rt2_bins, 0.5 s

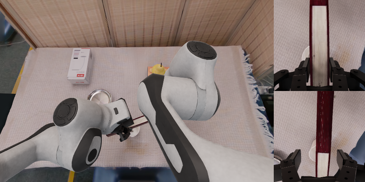R 447 -122 258, -11 20 -97, -88 -47 0, 55. L 378 -5 206, 14 -35 -93, -89 -45 4, 27. Camera 238 -72 873, 41 6 -91, 9 -100 -2

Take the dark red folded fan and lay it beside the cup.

0 128 128 128 128 128 128 90 128 128 128 127 128 128 255
